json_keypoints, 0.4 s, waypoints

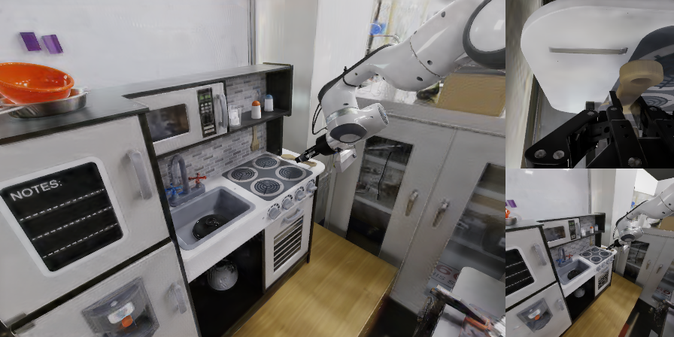R 744 -254 295, 76 9 -64, -12 99 0, 18. Camera 221 451 732, 66 -58 -48, -67 -74 -4
{"arm": {"points": [653.3, -264.9, 371.9, 746.7, -272.7, 294.6, 742.1, -235.0, 294.6]}}

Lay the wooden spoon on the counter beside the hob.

{"arm": {"points": [658.1, -297.7, 369.3, 752.6, -304.8, 295.1, 751.9, -284.9, 294.9]}}
